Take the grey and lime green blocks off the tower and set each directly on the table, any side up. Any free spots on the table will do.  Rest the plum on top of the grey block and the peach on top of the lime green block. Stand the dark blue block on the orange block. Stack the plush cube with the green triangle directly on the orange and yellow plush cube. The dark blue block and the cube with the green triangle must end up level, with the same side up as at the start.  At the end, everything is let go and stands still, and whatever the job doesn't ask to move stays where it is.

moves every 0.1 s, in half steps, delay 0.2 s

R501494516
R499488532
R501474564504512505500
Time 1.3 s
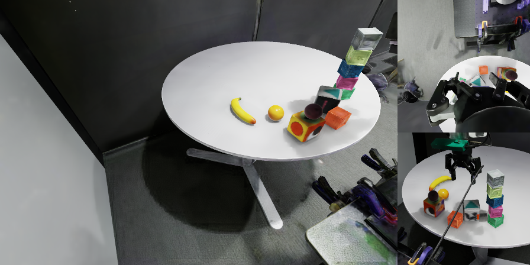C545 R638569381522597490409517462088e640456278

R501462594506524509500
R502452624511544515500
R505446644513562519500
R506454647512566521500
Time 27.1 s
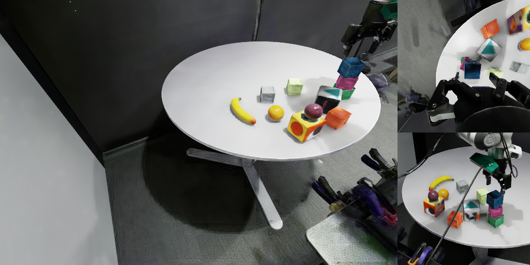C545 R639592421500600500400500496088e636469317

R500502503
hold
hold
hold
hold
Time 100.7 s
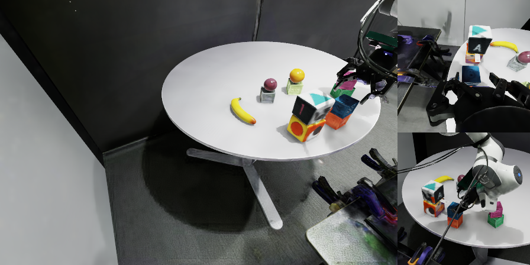C545 R617608384435567465450497587088e631478328

R499422477492500497500
R497448476493500495500
R499468477493498495500
R499480477492498497500
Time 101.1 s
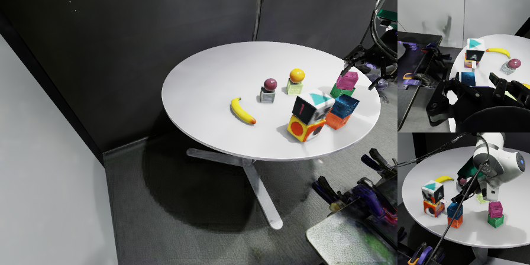C545 R617596384434567466451496587088e634472321

R500484480492498497500
R501486481492498497500
R502484484493498495500
R502486487493500495500
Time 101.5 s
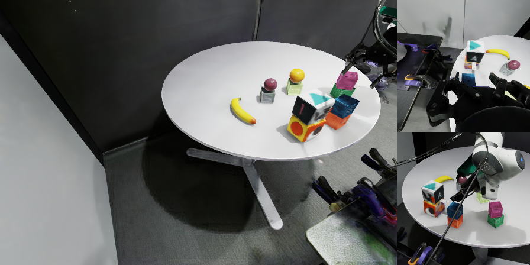C545 R616595383434567465451497587088e634471319

R501486491
R499490494
R500496497
hold
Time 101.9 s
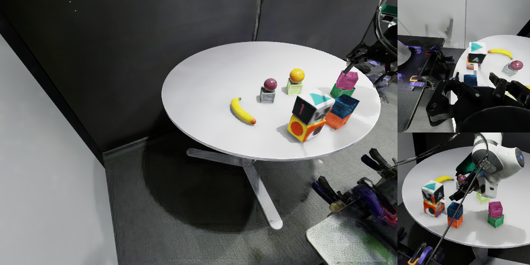C545 R616593382436567463450500587088e634471318

hold
hold
hold
hold
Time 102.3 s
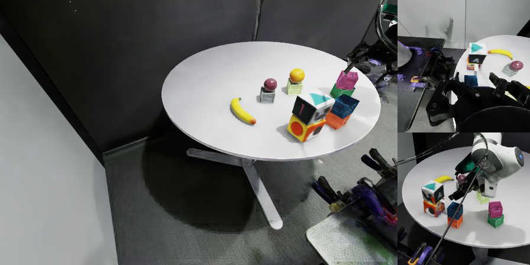C545 R616592381436567463451501587088e634470318

hold
hold
hold
hold
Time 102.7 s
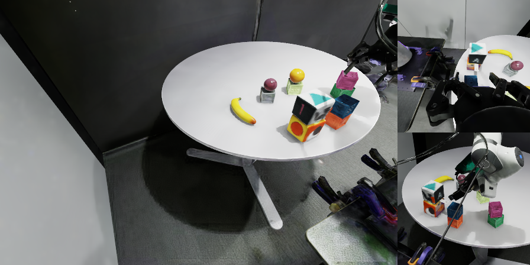C545 R616592381436567463451501587088e634470318

hold
hold
hold
hold
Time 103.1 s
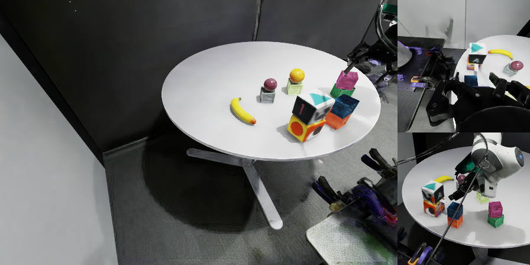C545 R616592381436567463451501587088e634470318

hold
hold
hold
hold
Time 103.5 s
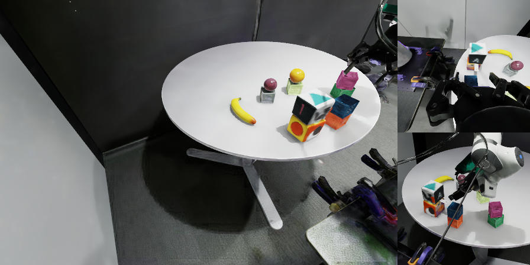C545 R616592381436567463451501587088e634470318

done
